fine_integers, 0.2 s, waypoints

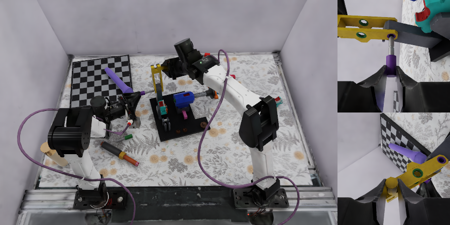R 471 50 236, 66 37 -66, -65 -17 -74, 17. L 404 169 130, 49 -87 -7, -27 -7 -96, 17. Camera -181 24 963, 51 2 -86, 0 -100 -2
47073,4972,23579,-19042,13437,-4565,1692,40381,16866,12995,-8438,20188,-20224,1660

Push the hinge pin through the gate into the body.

47069,4969,23584,-19043,13439,-4564,134,40603,16758,13116,-8364,20159,-20229,0
